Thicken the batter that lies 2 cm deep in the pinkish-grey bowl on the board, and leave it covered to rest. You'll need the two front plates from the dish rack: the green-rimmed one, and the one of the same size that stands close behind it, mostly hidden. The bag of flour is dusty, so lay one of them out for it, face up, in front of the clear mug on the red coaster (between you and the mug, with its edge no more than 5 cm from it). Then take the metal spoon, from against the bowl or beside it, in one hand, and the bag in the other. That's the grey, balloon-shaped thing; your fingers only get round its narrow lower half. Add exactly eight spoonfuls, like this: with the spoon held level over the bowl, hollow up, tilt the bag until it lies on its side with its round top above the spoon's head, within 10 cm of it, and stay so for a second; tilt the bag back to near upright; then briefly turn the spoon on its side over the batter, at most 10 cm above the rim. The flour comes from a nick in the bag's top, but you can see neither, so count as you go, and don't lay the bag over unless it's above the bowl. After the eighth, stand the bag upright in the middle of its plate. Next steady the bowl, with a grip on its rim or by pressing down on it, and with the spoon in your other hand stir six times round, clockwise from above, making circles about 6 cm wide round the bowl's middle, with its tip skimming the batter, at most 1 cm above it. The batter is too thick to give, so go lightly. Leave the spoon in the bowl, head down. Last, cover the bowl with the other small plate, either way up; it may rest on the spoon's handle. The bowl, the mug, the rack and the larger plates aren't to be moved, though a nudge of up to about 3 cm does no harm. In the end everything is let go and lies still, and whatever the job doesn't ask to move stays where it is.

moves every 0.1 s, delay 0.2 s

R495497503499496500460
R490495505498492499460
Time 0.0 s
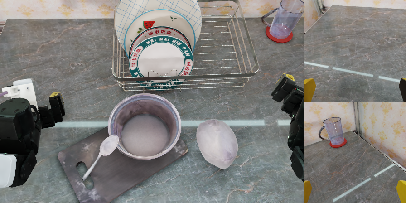C558 R593638346543528586587511453093 L418656349479539590598503522093

R481490511497485498460
R474483516496479497470
R469474520497475497480
R467470521498473497495
R467472519498472497500
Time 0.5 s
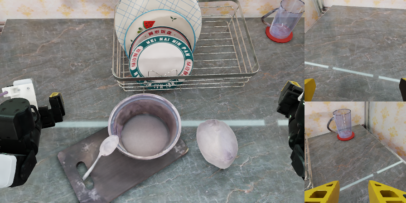C558 R588639349532533589593508464028 L418656349479539590598503522093

R466476518497472496500
R466478517496471496500
R465480518495471496500
R466486518494471496500
R465491517494471496500
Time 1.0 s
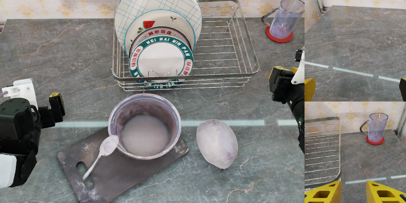C558 R576631355503537593600505495025 L418656349479539590598503522093

R465493515494471496500
R465492514494471496500
R465490514495471496500
R466491514495471497500
R466494512495470497500
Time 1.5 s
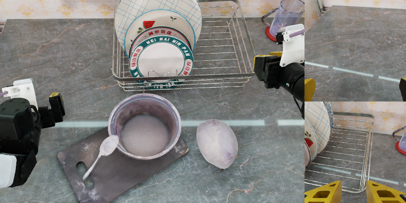C558 R564629362475545586596502527025 L418656349479539590598503522093

R466496511494470497500
R466498510494470497500
R465499509494470497500
R464501507494470498500
R464502505493470498500
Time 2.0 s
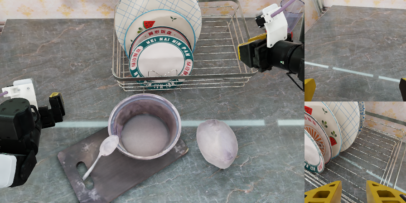C558 R553628369451552570583502556025 L418656349479539590598503522093

R462504503493469498500
R461505502493468498500
R463507499492470499500
R467508496492473499500
R472508491492477500500
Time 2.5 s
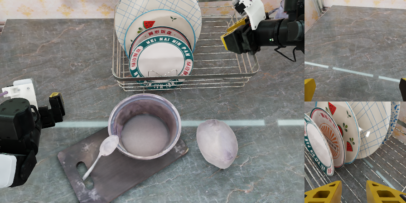C558 R543628377435558549561502579025 L418656349479539590598503522093

R480506488493483501500
R483505488493485501500
R484504490493487502500
R483503493494487502500
R483505491494487502500
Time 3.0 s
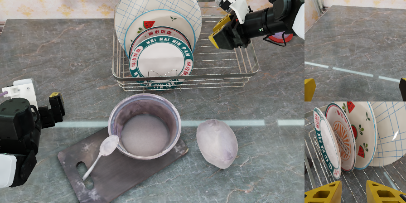C558 R536630379429562532544504590025 L418656349479539590598503522093

R483505490494488502500
R484505491494488502500
R485504490493489502500
R488503489494491503500
R490504486493494503500
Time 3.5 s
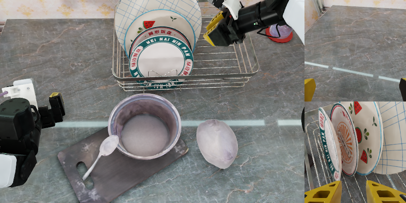C558 R533631381427564524534505594025 L418656349479539590598503522093

R491502486494495503500
R491501489495496504500
R491501490496496504500
R492500491496496504500
R493501492496496503500
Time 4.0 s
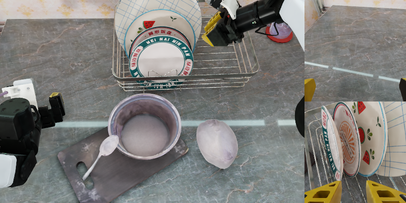C558 R532632381426565520531506595025 L418656349479539590598503522093

R495502495497498502500
R498502497
hold
hold
hold
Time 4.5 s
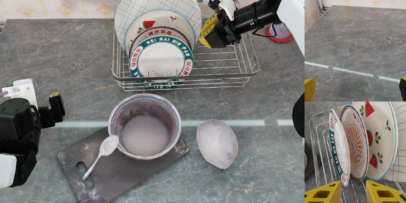C558 R530632379424563516528510595025 L418656349479539590598503522093

hold
hold
hold
R501497501
R501496501
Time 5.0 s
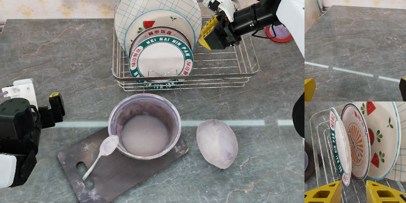C558 R530633378424563515528512595025 L418656349479539590598503522093

R501496501
R497500500502500500500
R494503499
R488508497504500500500
R483504498508501500500
R480497502511501501500
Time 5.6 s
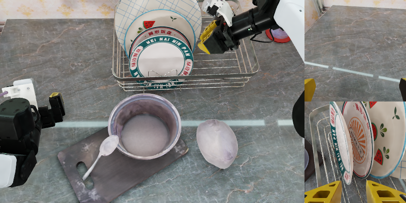C558 R530637377424564512528515595025 L418656349479539590598503522093

R481491509514502501500
R489486514513503500500
R490490513510503499500
R488493513509502499500
R487496510508501499500
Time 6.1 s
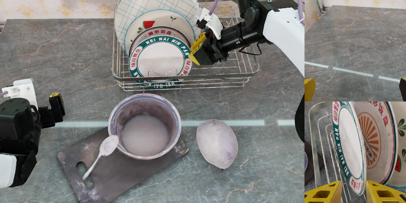C558 R524642374423562513527513595025 L418656349479539590598503522093

R493497509506502498500
R496498509505503498500
R495500508504503498500
R494502508504502498500
R494502509504502498500
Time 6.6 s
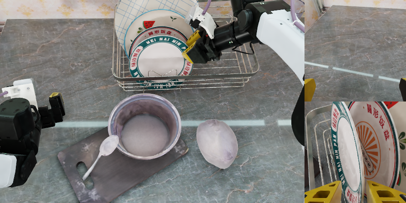C558 R520643376422561515526510596025 L418656349479539590598503522093

R495502509503502498500
R496503508503502498500
R497503508503502498500
R498503508503502498500
R498503507502502498500
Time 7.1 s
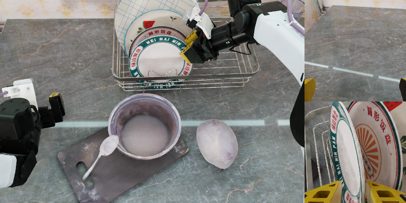C558 R518643376422561516527509596025 L418656349479539590598503522093

R499503507502502498500
R499503507502502498500
R500503507502502498500
R501503506
R501503505
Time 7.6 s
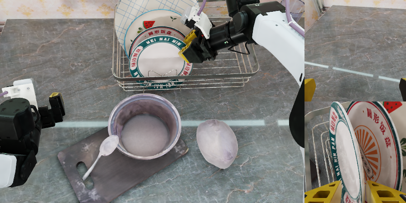C558 R518643377423561517527508596025 L418656349479539590598503522093

R501502503
R500502502
R500502501
hold
hold
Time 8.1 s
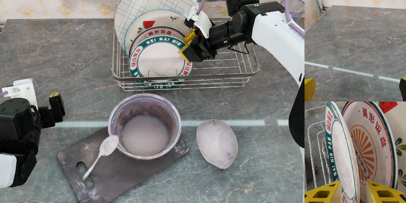C558 R518643378424562519529506596025 L418656349479539590598503522093

hold
hold
hold
R500499500501500500476
R500499500501500500476
R500499500500500500492
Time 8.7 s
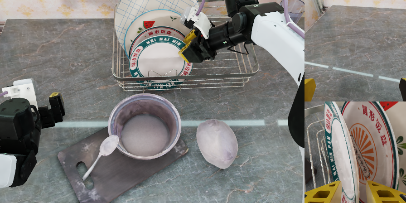C558 R518644378424562519529506596017 L418656349479539590598503522093

hold
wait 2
R500497497503500501496
R500496496505500501496
R500493494510500502496
R500489491514500501496
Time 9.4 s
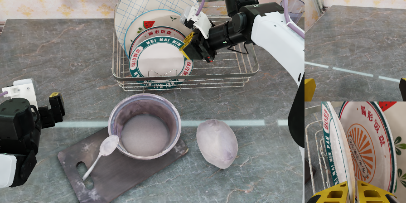C558 R518644378424562520529505595005 L418656349479539590598503522093

R501480493513500502496
R502472495512500503496
R504459498509501505496
R506445499509501508496
R509426499508501511496
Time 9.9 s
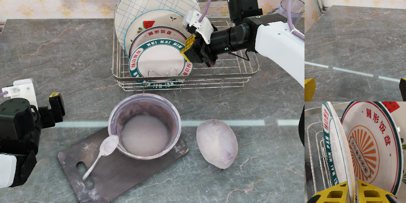C558 R518643376423558525529499596005 L418656349479539590598503522093

R506429498508501511496
R508415497507500513496
R506428494507499511496
R508419493506499513496
R510412490504500514496
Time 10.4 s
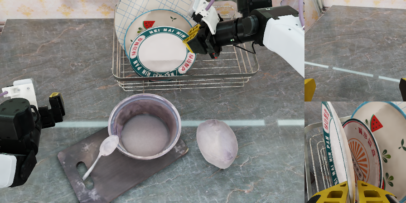C558 R520633378420554528532498595005 L418656349479539590598503522093

R509421490504499513496
R507435488505499510496
R504454485504498507496
R502465485503498506496
R502466487504498505496
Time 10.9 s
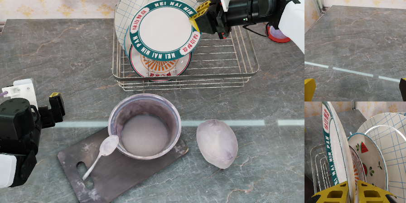C558 R522618379417546531534499594005 L418656349479539590598503522093

R502466488504498505496
R502469489504498504496
R502476492504498503496
R502487496502499502496
R501497500
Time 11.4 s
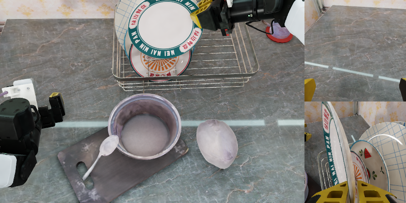C558 R522611377414542530533499594005 L418656349479539590598503522093

R501502502
R500503502
R500502503
R500502503
R500502503
R500504502
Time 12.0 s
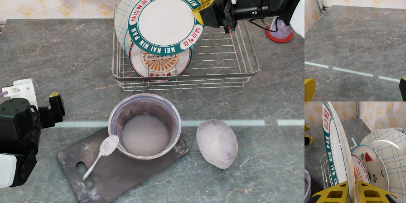C558 R522608375414540530532499595005 L418656349479539590598503522093

R500505502
R500505502
R500505502
R508505499498503501496
R516505496496506504496
R529505491493511507496
R538497486493514511496
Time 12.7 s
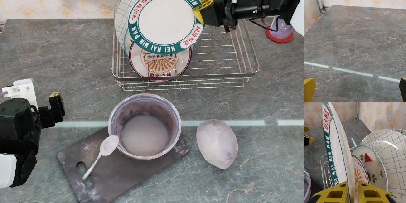C558 R523609376414540530533500594005 L418656349479539590598503522093

R530485488498512510496
R529478488500512512496
R529481488499512513496
R522488488498509511496
R528491490497511511496
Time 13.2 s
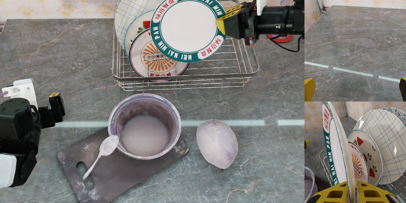C558 R537612372417537541549517585005 L418656349479539590598503522093

R530492490496513512496
R523493490497510510496
R526492491497512511496
R528492491497513512496
R535497489494516514496
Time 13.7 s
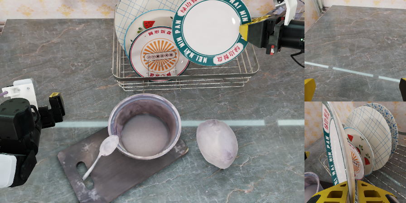C558 R549613369421532552561533573005 L418656349479539590598503522093

R539498491493517514496
R538498493494518514496
R536500493494518514496
R534502494493518514496
R534503496493519514496
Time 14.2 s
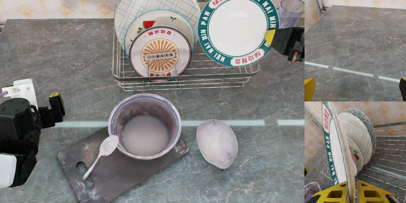C558 R564616366429528565568553552005 L418656349479539590598503522093

R534505499493520513496
R535507500493521512496
R535508502492522511496
R535510502492522511496
R534511503492523511496
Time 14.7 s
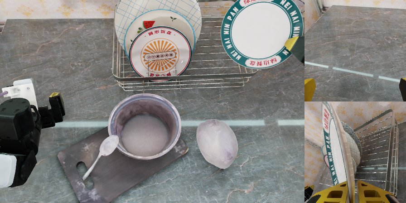C558 R577620364439526575564573526005 L418656349479539590598503522093

R534514503492523511496
R533516505492523511496
R533518506491524511496
R531522508490524511496
R530527508489524511496
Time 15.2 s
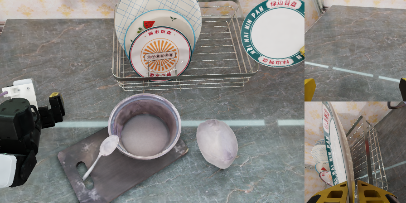C558 R589625365454530584553585499005 L418656349479539590598503522093

R529533509488524511496
R529538509487525512496
R528540509487525512496
R526539509487525511496
R522541510488524510496
